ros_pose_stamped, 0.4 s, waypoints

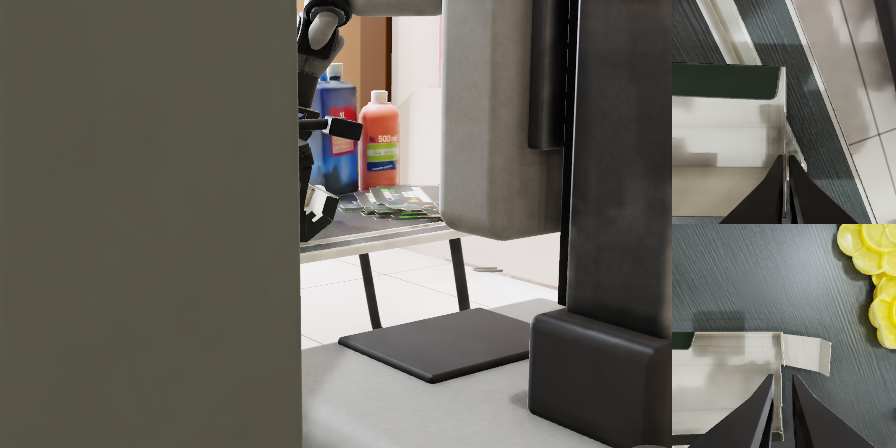R 534 -54 85, 14 23 -96, 94 -35 5, 11. L 387 7 41, -9 -22 -97, -93 36 0, 3. Camera -611 626 247, 81 -56 -18, -57 -82 0
right_pose: {position: {x: 0.5337, y: -0.0539, z: 0.0848}, orientation: {x: -0.812, y: -0.568, z: -0.122, w: 0.054}}
right_gripper: {position: 0.0113}
left_pose: {position: {x: 0.3868, y: 0.0073, z: 0.0405}, orientation: {x: 0.564, y: -0.817, z: 0.066, w: 0.099}}
left_gripper: {position: 0.0035}

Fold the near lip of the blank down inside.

right_pose: {position: {x: 0.5477, y: -0.0641, z: 0.0785}, orientation: {x: -0.821, y: -0.553, z: -0.121, w: 0.077}}
right_gripper: {position: 0.0301}
left_pose: {position: {x: 0.3747, y: 0.0106, z: 0.0407}, orientation: {x: 0.553, y: -0.824, z: 0.067, w: 0.100}}
left_gripper: {position: 0.0000}
